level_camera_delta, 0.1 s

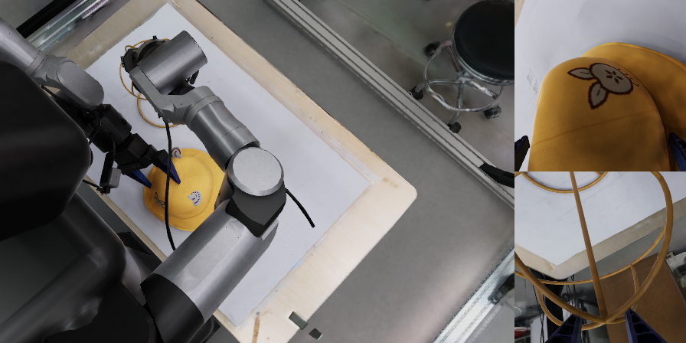R -239 897 512, -31 82 48, -94 -19 -28, 33. L -222 1069 261, 54 65 -54, -75 66 4, 103. Camera 1168, 1 96 26, 100 -1 0

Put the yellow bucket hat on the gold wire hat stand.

R500501499500500500501 L498502500501500501460
